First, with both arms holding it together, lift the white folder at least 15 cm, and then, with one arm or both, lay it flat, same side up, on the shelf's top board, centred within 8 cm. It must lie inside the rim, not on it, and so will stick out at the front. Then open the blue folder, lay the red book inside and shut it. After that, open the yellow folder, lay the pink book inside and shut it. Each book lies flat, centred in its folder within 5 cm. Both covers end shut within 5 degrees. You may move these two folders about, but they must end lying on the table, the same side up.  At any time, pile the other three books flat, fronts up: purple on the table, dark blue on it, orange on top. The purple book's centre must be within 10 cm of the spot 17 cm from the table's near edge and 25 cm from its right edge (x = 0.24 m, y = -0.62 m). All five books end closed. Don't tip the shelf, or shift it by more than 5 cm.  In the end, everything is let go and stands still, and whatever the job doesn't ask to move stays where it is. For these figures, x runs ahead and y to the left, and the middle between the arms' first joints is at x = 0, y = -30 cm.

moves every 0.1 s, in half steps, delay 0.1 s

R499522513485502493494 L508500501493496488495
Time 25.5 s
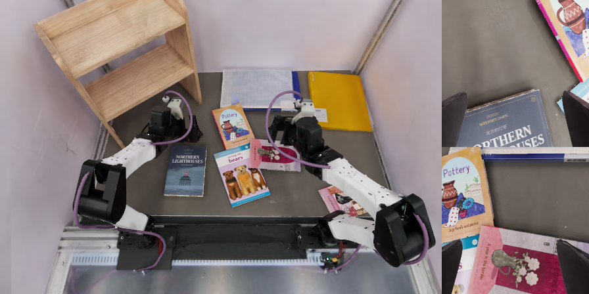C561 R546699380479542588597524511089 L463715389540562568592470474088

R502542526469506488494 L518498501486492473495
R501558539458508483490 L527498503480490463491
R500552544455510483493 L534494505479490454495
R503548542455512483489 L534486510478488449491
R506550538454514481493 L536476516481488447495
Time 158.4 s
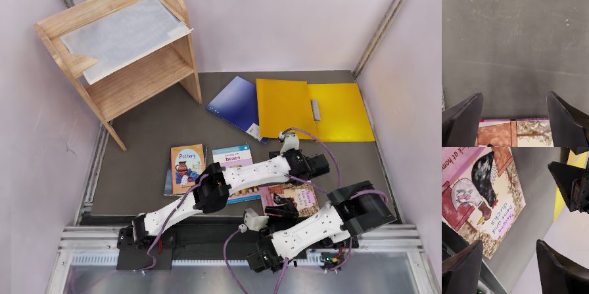C561 R548718313508555583515417554050 L547725353493575566600501510059

R486480508511490505500 L495488506515498504500
R486480508509490506500 L491488509515498507500
R486480508509490506500 L491488509515498507500
R488482507508492504500 L494484509515498504500
R491484504505494504500 L496486508512498503500
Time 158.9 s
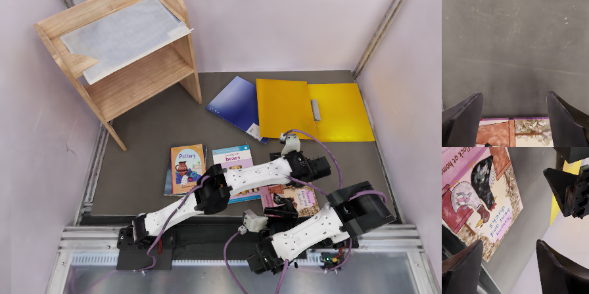C561 R547718313505553585514416552050 L548725353492573567599501510059

R495488504 L496490505510498503500
R497490502 L498494504507500502500
R500494500 L500496503
hold
hold
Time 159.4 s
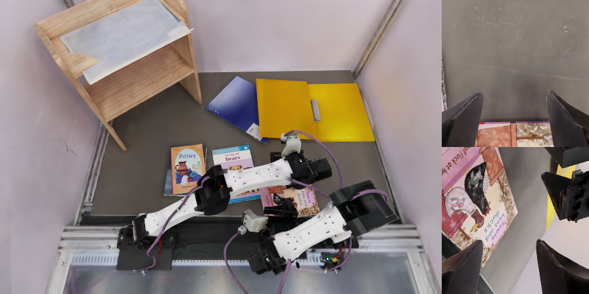C561 R546716314502551586514415550050 L547723354491569571599502511059

hold
hold
hold
hold
hold
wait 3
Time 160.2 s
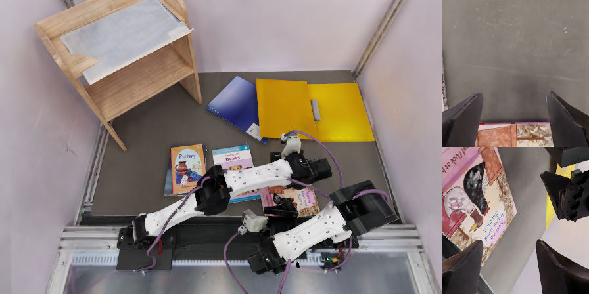C561 R546716314502551586514415550050 L547723354490569571599502511059

R493506490502488493500
R485510483505478489500
R484512482508474487500
R485516486508476487494
R487516492507480490494
R488516494507480492500
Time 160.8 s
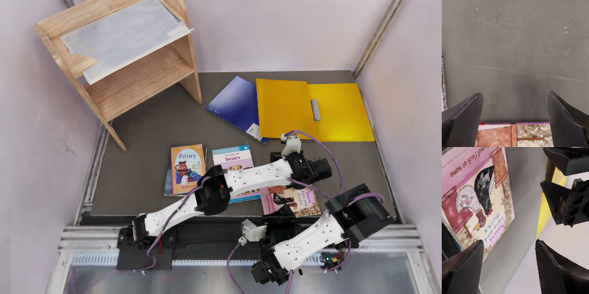C561 R544717310494550587501413550045 L547723354490569571599502511059

R488518494507480492500
R491518494509480491500
R494518499510484493500
R498514504508488494500
R500510507506494498500
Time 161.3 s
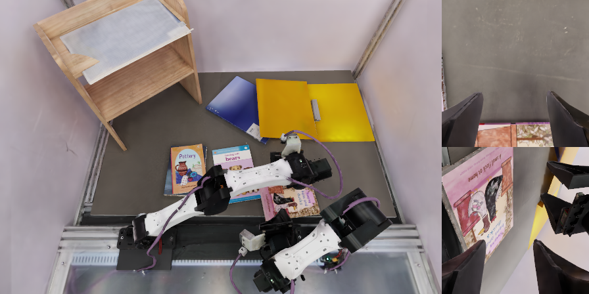C561 R542719308488549587493413548045 L547723354490569571599502511059

R501506509504496499500
R501506509504496499500
R503506508504496499500
R503504508
R501502504
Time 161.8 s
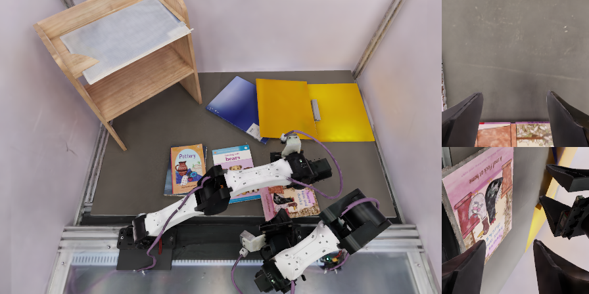C561 R542719308487547587491412547045 L547723354491570571599502511059

hold
hold
hold
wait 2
R503526500 L501524492489506498510
R503548500 L504546485478510497510
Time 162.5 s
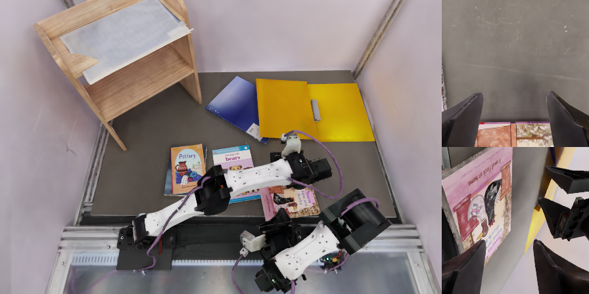C561 R542720309486547587491412546045 L547723354491570571599502511060

R502550499 L501548484477510499508
R496550501 L501528492484506495500
R490546500496502505500 L506506501492502493500
R493542500496502505500 L498506504496500495500
R495538506 L496502508
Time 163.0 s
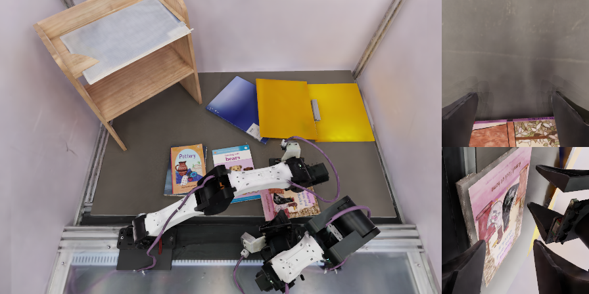C561 R543728309486546588489411545045 L549734350494577564600504505069

R494530509496502505500 L491508509
R494524512496502505500 L491508509
R494520509 L489510508
R494514512 L488508507
R496514515 L485508506
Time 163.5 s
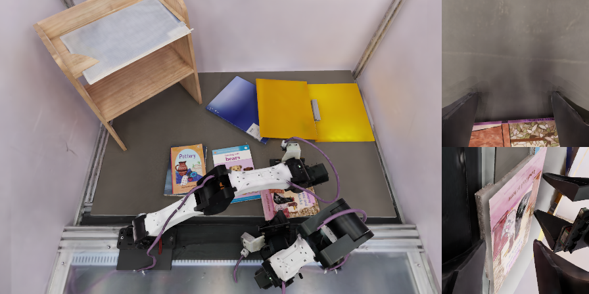C561 R543732311485546587489411545045 L550735350496576564600501505069

R496514518 L482508506
R496510515 L482508506
R495510506496502505500 L482508506
R494508502495502506500 L484508505
R494508502495504506500 L484506505
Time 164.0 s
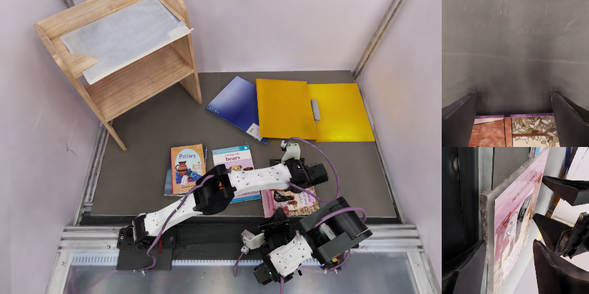C561 R543733313485545588487411544044 L550735350497576565600500505069

R494508502495504506500 L484506505
R494508502495504506500 L484506505
R494508502496504508500 L485506503
R494508502496504508500 L487506502
R494508502496504508500 L491506501
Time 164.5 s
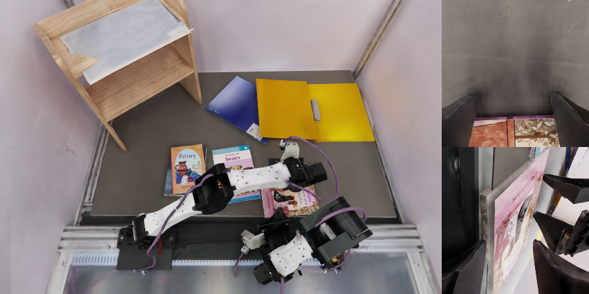C561 R543733313485545588487411544044 L549735351497577564600500505069

R494508502496504508500 L493506500
R494508502496504508500 L494506499
R494508502496504508500 L494504499
R494508502496504508500 L494504499
R494508502496504508500 L494504499
R494508502496504508500 L494504499
R494508502496504508500 L494504499
R494508502496504508500 L494504499
R494508502496504508500 L494504499
R494508502496504508500 L494504499
R494508502496504508500 L494504499
R494508502496504508500 L494496499
R494508502496504508500 L494488499
R494508502496504508500 L496490488497500502500
R494508502496504508500 L498492477491500501500
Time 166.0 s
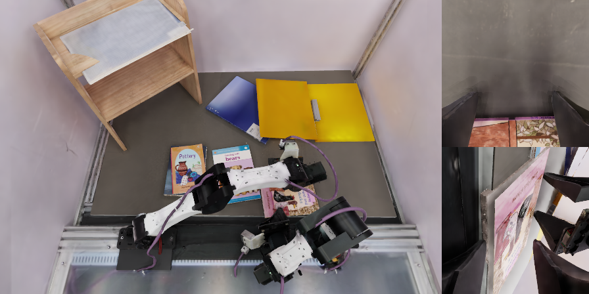C561 R543733313485545588487411544044 L548735351496577564600501506069

R494508502496504508500 L506494461489504498500
R494508502498504507500 L511496445486506498500
R494508502496504508500 L518498430482510496500
R494508502496504508500 L520498419478514497500
R494508502496504508500 L520496416478514497500
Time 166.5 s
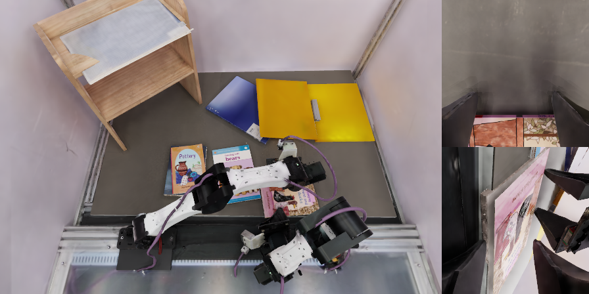C561 R543733313485545588487411544044 L547735350494578562600502508069

R494508502496504508500 L520498416480514497500
R494508502496504508500 L521498417483514497500
R494508502496504508500 L523498419486514495500
R494508502496504508500 L524496418486514495500
R494508502496504508500 L523496416486514495500
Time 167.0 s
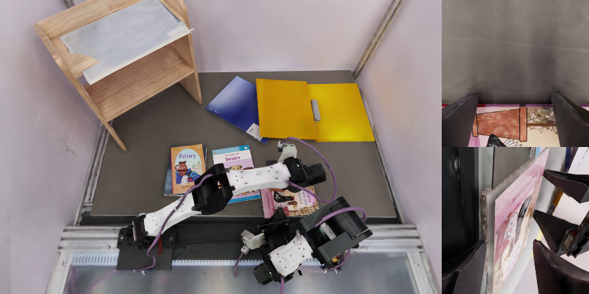C561 R543733313485545588487411544044 L546735347493580559600503507069

R494504499498504507491 L526468431486514495500
R496498498500504507491 L525440447486514495500
R498492497505504506494 L528414460488514494500
R499488498506504505500 L533416471493512490500
R499484498510504503491 L512424489499514488500
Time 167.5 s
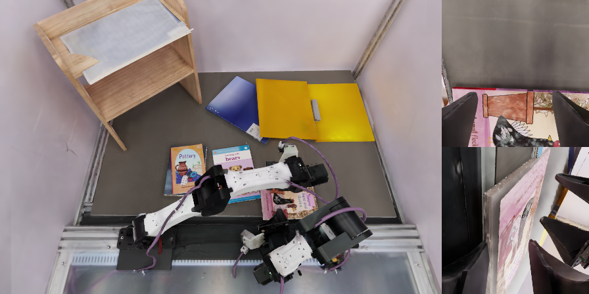C561 R543734313485546588490411545036 L545729342492584554600507504069

R500478497510502503491 L483434497500518490500
R499474496511502502493 L465428506503522488500
R499472498510500500500 L501404514507518472500
R496474495510500500490 L518386531510518460500
R495474494510500503490 L516394535510520460500
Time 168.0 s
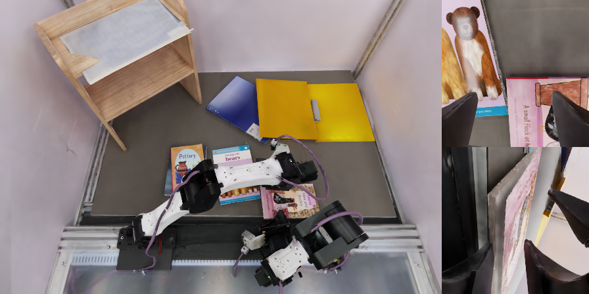C561 R543732313486542590491409541026 L532725342487585551598517496069

R496474491510500503493 L490412534508524470500
R495478494508502504500 L507422530509520471500
R496482495505502504493 L511426539506518471500
R496486498504502502493 L506436542501516474500
R496488498504502502495 L487444547496516481500
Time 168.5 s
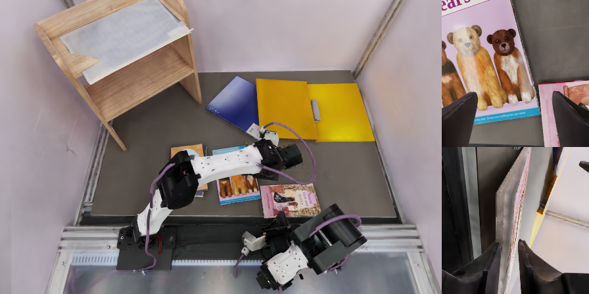C561 R543730312485538591492408537014 L523717348493587550598515489069

R495488496 L498444541499512478500
R495490496 L495442541501514477500
R495492496 L490444534499516478500
R496494498 L480444540497518480500
L496444538502514476500
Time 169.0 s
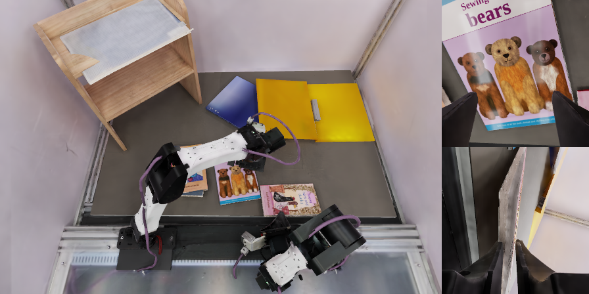C561 R543729312486537592493407536012 L509716355490591540597517483069

R499500498500500500488 L490446540502516476500
R500500500500500500488 L486448535502518476500
R500502500499500498494 L476448538501520477500
R500504500497500500495 L492448536505516476500
R500490503497500500495 L487446537507516475500
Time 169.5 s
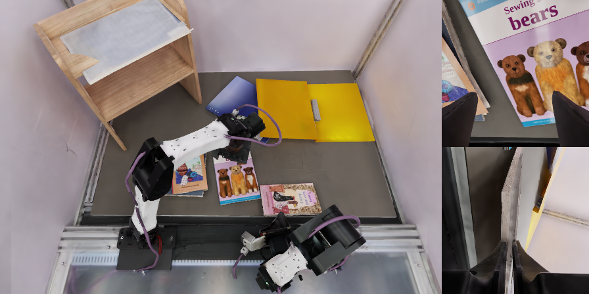C561 R543728312485536592493407535006 L497714360491594532596517479069

R501478504 L484450532505520476500
R500466507 L468452531502522476500
R501468509 L485450533507518475500
R502464513 L481450531509518476500
R503460515 L477450527509522476500
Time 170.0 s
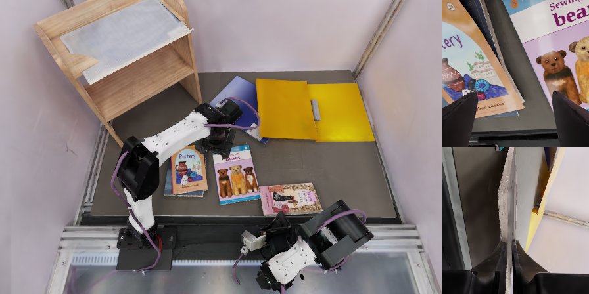C561 R542725312484537591494407537005 L484712364494597525596513474069

R503452518 L462452523507524475500
R503458515 L477452529511518475500
R502468513504500495496 L476452525511520475496
R503480510505498494496 L474454519511524475500
R501484509504500495496 L459454515511526475500
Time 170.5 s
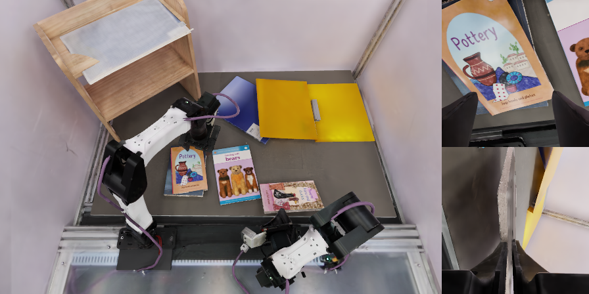C561 R542721313485538591495408538005 L471710365499598520595507468068

R501486509 L471454518515522477500
R501488509 L472452516517522475500
R500490507 L473454510518526474500
R499492506 L458454506517528473500
R498496501 L469456512518522477500
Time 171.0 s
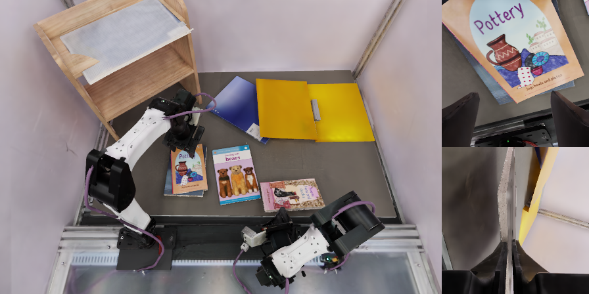C561 R543719313485537592493407537005 L458707363507599515592499462066

L473452510522526476500
L472454503524528475500
L458454493524530472500
L469452505527524476500
L476450501532528476500
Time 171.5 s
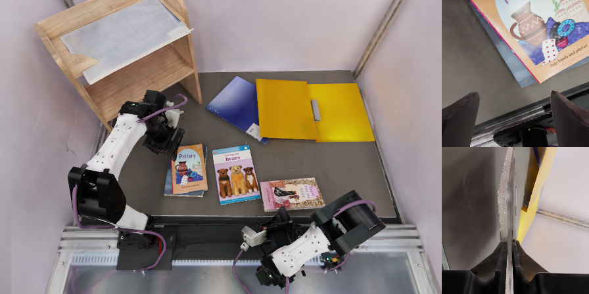C561 R542719314485537592492407536005 L444703358517597515589491456066

L476452495536532474500
L465450486537534473500
L474450499536526478500
L487448499543530481495
L493452498544532483495
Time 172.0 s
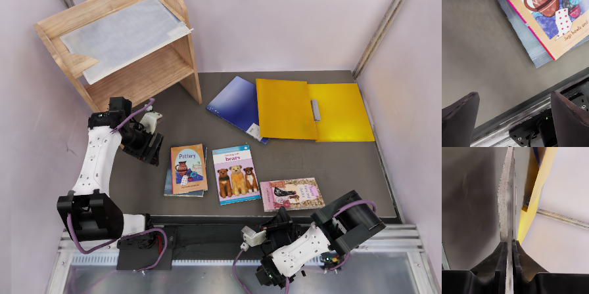C561 R542719314485537592493407536005 L433698352528593521585486449066

L489452495544528483500
L490450503544524485500
L500454507543526488500
L505458511540524490500
L508460514539522492500
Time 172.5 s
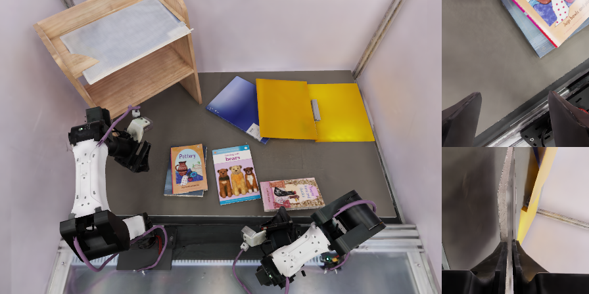C561 R542719314485537592493407536005 L427694346537588530579487440062

L509458519538518494500
L509462519538518494500
L507462520536516496500
L507462520536514496500
L508462521534514495500
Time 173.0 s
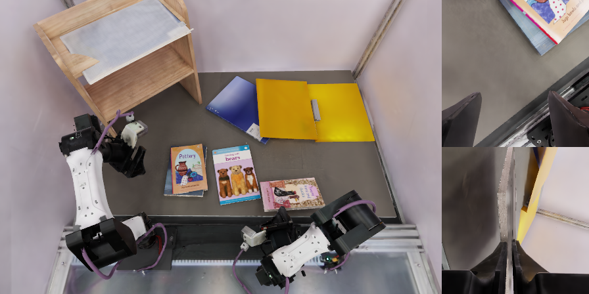C561 R542719314485537592492407536005 L426692344540584536576491436062

L511466525529512496500
L510470527528512497500
L512472531526512498500
L511472532524510499500
L511472532524508499500
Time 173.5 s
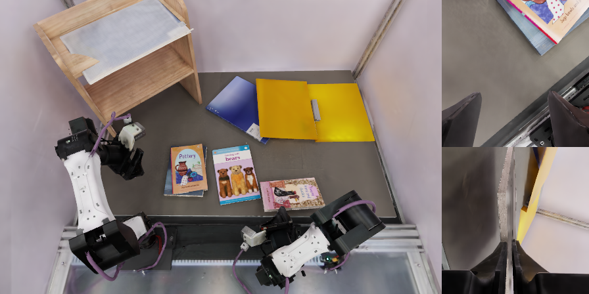C561 R542719314485537592492407536005 L426691343542582538575492434062

L511472532524508499500
L507474530523506501500
L504478526520506500500
L501484522513504501500
L499490516508502501500
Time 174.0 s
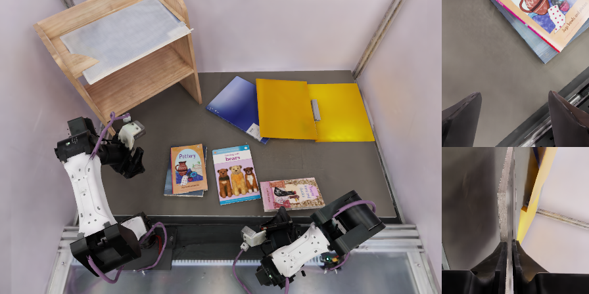C561 R542719314485537592492407536005 L427688345544578543573496432062

L500492510
L499494506
L498496501
hold
hold
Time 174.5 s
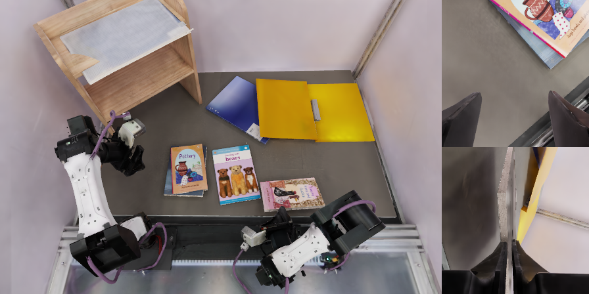C561 R542719314485537592492407536005 L427687347544577546572500431062

L498502497
L498502497
L498502497
L498502497
L498504497
L498502497
L500502497
R500488527503506500496
R500476557504512499496
R497466581507518500496
R494464566507508500496
R490462567512504496496
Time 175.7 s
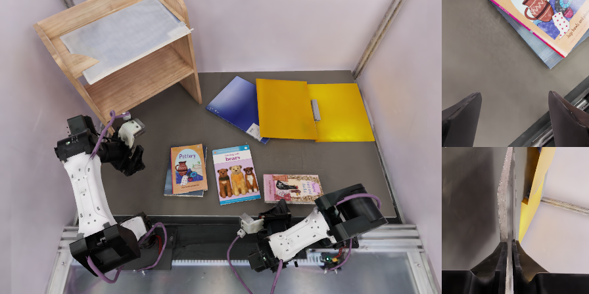C561 R544716323498538593501407538005 L427687347544577546572499431062

R489462570512502493496
R490458584514508492496
R494464566512504493496
R488462565512502493496
R485462568514502492496
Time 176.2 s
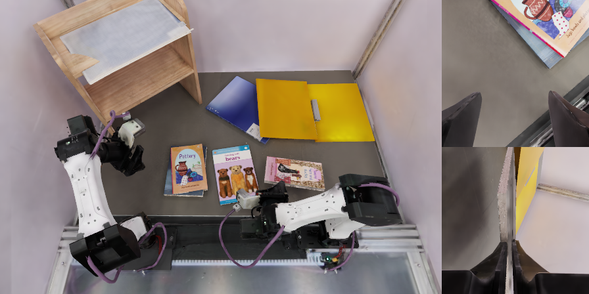C561 R543711335505536593501407536005 L427687347544577545573499431062

R490456584514510495496
R491460566515506497496
R491460566515506497496
R495460571515508497496
R503456585517516500496
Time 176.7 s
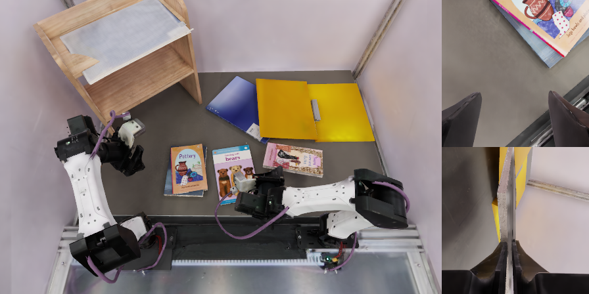C561 R543707348514533593501406533005 L427687346544577545573499431062

R504460569516514501496
R505464568514512502496
R509466570510514503496
R520468585508522504496
R512472571508518507496
